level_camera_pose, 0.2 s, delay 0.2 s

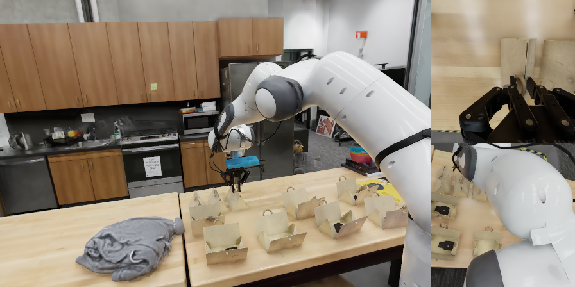R 61 472 963, 0 100 -1, -98 0 -21, 26. Camera 539, -2 25 97, 100 7 0
R515618491500600499402500479026

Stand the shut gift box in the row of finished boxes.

R515610490501600499403500476077
